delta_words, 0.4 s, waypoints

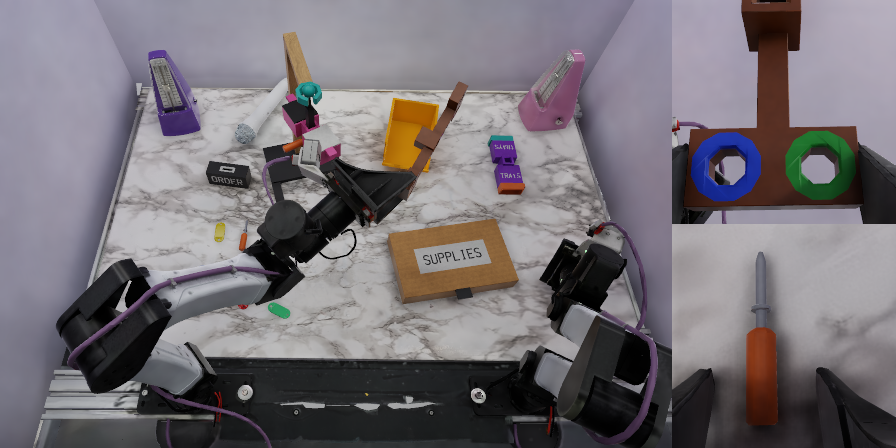R 493 917 423, 40 53 74, 88 -1 -47, 44. L 111 612 427, 74 -29 61, -9 -94 -34, 70. Camera 936, 1 87 50, 100 -1 0

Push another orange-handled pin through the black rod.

R left 1 tipaway 0 close 44 L right 0 tipaway 0 close 12
